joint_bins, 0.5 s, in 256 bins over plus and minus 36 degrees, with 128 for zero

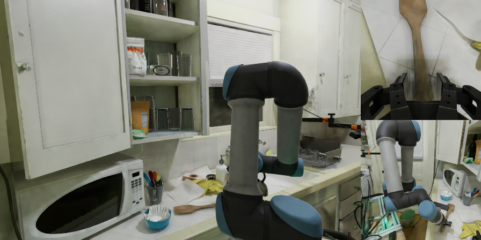R joints -275 -74 133 -132 -54 -127, 249 -372 30, 60 20 -77, 42 -90 10, 44. Camera 93 556 526, 38 -92 -9, -93 -37 -3

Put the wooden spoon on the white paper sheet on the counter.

126 121 128 135 128 125 191
